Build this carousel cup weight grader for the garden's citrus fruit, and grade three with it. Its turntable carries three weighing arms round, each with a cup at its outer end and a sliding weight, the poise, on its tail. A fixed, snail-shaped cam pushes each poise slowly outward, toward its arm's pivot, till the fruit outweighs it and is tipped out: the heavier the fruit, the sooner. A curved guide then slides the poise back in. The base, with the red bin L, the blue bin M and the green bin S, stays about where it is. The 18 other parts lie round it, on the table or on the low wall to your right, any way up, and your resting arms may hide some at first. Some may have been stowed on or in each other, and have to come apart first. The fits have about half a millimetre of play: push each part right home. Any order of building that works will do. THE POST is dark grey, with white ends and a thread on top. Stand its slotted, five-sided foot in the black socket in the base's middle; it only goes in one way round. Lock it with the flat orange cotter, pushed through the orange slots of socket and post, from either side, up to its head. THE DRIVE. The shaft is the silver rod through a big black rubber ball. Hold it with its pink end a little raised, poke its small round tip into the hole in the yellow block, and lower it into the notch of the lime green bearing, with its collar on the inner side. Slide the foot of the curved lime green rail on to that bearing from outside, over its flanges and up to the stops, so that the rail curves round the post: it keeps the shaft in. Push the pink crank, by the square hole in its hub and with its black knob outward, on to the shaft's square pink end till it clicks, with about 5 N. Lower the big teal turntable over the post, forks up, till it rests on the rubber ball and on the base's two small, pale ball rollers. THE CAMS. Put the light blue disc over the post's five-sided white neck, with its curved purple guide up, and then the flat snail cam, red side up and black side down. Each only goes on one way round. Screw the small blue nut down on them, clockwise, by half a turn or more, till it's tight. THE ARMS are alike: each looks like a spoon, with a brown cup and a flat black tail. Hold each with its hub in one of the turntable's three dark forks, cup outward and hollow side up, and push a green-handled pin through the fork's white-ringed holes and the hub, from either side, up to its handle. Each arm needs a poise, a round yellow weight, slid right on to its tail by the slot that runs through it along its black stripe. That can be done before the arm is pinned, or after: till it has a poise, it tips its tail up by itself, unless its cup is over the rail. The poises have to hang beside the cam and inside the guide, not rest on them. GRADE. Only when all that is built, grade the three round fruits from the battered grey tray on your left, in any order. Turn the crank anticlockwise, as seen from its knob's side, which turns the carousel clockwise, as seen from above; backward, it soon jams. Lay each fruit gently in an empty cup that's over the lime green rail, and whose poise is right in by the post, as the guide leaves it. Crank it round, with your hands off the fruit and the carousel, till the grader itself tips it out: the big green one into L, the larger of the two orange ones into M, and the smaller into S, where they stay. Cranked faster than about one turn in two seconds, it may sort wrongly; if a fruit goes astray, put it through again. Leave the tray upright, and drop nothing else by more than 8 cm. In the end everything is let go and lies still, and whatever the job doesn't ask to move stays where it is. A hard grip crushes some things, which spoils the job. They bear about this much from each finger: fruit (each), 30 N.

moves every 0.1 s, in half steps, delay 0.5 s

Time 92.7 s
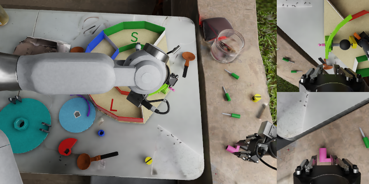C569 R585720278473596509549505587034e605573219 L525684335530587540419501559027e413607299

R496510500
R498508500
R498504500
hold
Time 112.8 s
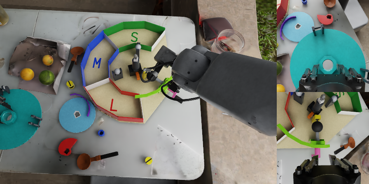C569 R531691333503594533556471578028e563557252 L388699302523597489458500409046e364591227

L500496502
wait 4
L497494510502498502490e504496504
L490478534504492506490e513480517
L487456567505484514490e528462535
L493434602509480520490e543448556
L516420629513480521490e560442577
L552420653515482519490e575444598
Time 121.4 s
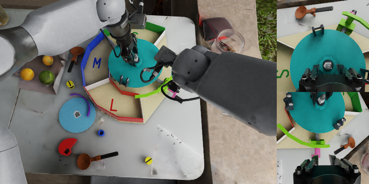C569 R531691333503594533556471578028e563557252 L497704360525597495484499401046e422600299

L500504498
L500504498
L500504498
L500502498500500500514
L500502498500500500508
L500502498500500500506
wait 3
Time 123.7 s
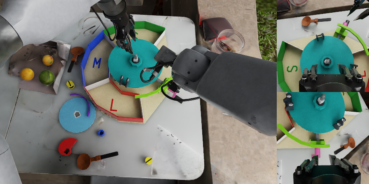C569 R531691333503594533556471578028e563557252 L495680361525597496484500401054e421590293

hold
L500502494e500496498
L503504484500502500500e500488492
L504510470500506500500e503476484
L502514454498506498500e503462476
L497522438496504498500e502452468
L488526427496502498500e502446460
L480530419494496496500e503440450
L468530414492488494500e503436442
L458530414492480492500e503436436
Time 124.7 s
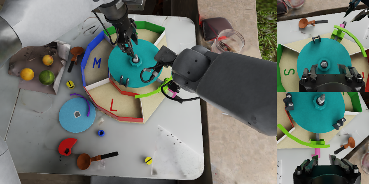C569 R531691333503594533556471578028e563557252 L497682356527596494482499402054e422587291

L450526419493470490500e504436430
L442522427493462488500e504440424
L435516439497452486500e502444420
L428510450499444486500e502448418
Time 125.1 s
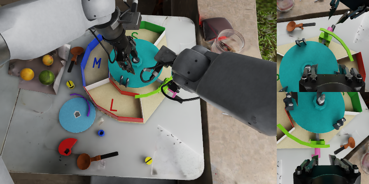C569 R531691333503594533556471578028e563557252 L497686344532594492482497402054e422578284

L422504460501440488500e502454418
L419498472503438488500e502460420
L417496476505438488500e502466424
L417496480506440490500e502472430
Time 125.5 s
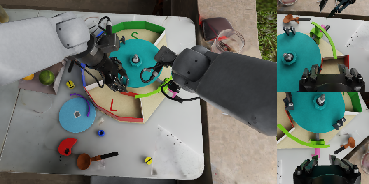C569 R531691333503594533556471578028e563557252 L489691328545589497507493401054e423564269

L423496478504446492500e501478438
L433496479502454494500e501484448
L449498483502466496500e500490462
L471498488502480498500e501494476
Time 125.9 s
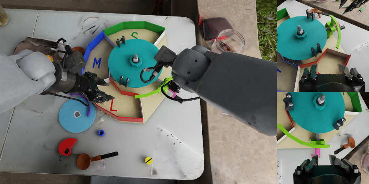C569 R531691333503594533556471578028e563557252 L476690323551584517543492410054e423556255

L486500493502492500500e501498490
L496500498
hold
hold
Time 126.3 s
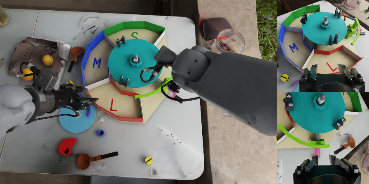C569 R531691333503594533556471578028e563557252 L461689320545580540575491434054e424551243

hold
L500504500e496502504
L500520504500494500500e491508520
L504540504498488502500e482516543
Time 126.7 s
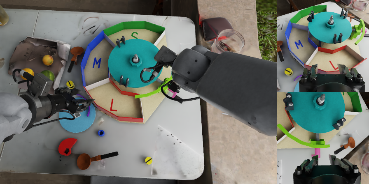C569 R531691333503594533556471578028e563557252 L457689319542579545580491441054e424551240

L506560498496486502500e475524561
L506570492496482504500e468532572
L499580484494476506500e464542578
L497580474492476506500e464548578
L490576463490476505500e466550574
L486568459490476505500e469550565
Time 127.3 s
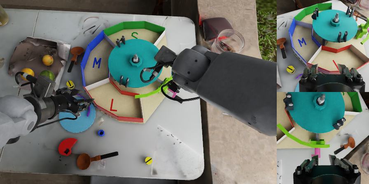C569 R531691333503594533556471578028e563557252 L456694321537580548584493446054e421553246

L486558457490478505500e471548555
L490544463492484506500e476538541
L495526474494492504500e485524523
L503510486e494510508
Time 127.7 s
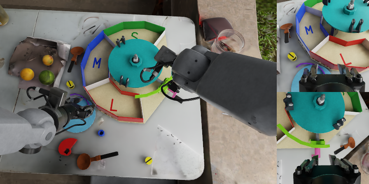C569 R531691333503594533556471578028e563557252 L453709319524583551593497462054e415561260

L502502496
hold
hold
hold
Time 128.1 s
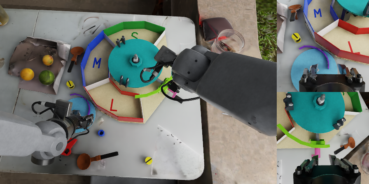C569 R531691333503594533556471578028e563557252 L449719312512586549597500476054e410569270

L504510504500502498463
L504516508500502496463
L500514508500500498474e479520511
L500512506500500500492e478520509
L504512506
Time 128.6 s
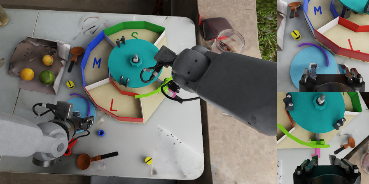C569 R531691333503594533556471578028e563557252 L449720311512587549597500476054e410570271

L504510508
L502508508
L502508508
L504510506e488516509
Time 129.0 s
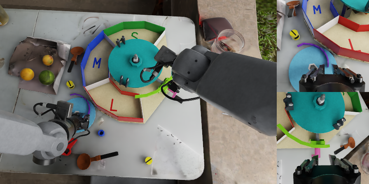C569 R531691333503594533556471578028e563557252 L450723312513586548597499475018e408573273

L504508506e486516507
L504504504
hold
hold
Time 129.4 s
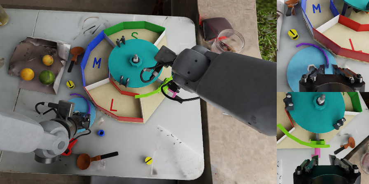C569 R531691333503594533556471578028e563557252 L450724313514587548597499475017e407575275

hold
hold
L500500500500500500483
L500500500500500500483
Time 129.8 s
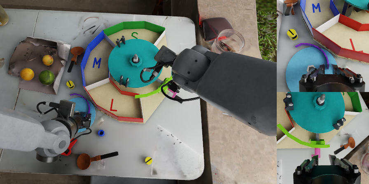C569 R531691333503594533556471578028e563557252 L450726314513587548597499475017e405577277

L500500500500500500492
hold
hold
hold
hold
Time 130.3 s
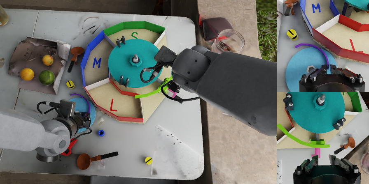C569 R531691333503594533556471578028e563557252 L450726314513586548597499475007e405577276

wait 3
L500466500
L500434500
L502414504
L500412504
L500412504e457464392
L500412506e453478392
L506446506
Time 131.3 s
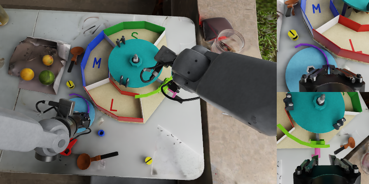C569 R531691333503594533556471578028e563557252 L450724314513587547597499475004e404576274

L504478506
hold
hold
hold
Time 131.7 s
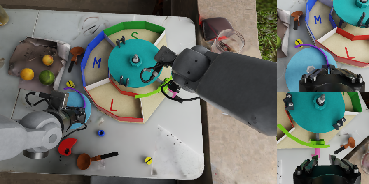C569 R531691333503594533556471578028e563557252 L450706313513587547597499475004e398565253

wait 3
L511494519500506500497e506500506
L539476560504520502497e517498521
L573450606508534502497e530498538
L594434621508540502497e538498546
L593434609506536504497e536500544
L566452571504524502497e524502533
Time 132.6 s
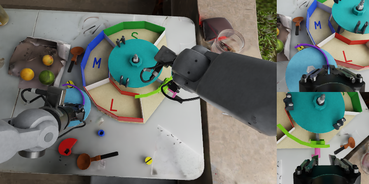C569 R531691333503594533556471578028e563557252 L451701314514587548597499474004e396563247

L530476534504510500497e511502515
L506496508
hold
hold
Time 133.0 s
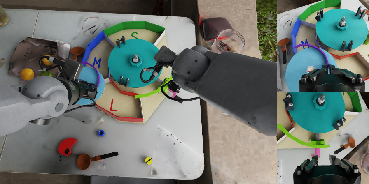C569 R531691333503594533556471578028e563557252 L465692332523586545588501452004e401563252

hold
hold
hold
L513500513500504500497e511500513
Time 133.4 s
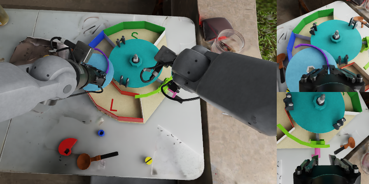C569 R531691333503594533556471578028e563557252 L471687338526585545584503446004e404563257

L546496538500512500497e534504538
L589494565498522502497e559512567
L626496576498530500497e578524586
L647500569496532496497e584532588
L634506547496528496497e574536576
L593504529498518496497e548528548
L539502512498506498497e519514521
L508498506
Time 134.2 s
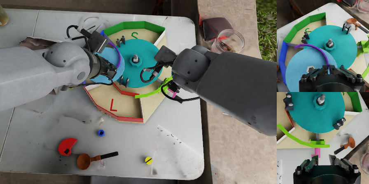C569 R531691333503594533556471578028e563557252 L480687344529586541579503439004e410564263

hold
hold
hold
L500502500500502500497
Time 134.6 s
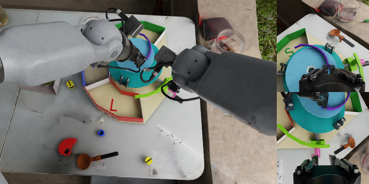C569 R531691333503594533556471578028e563557252 L506688353539586532565499424004e424570277

L498506500500506500497
L498504500
L496500504e488506503
L496504504e486510505
L500508502
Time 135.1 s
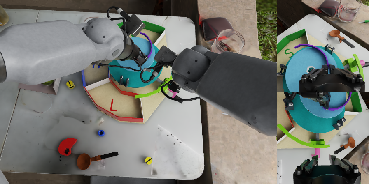C569 R531691333503594533556471578028e563557252 L507688354539586532565499424004e424571278

L500510500
L498508500
L498508500
L498510500
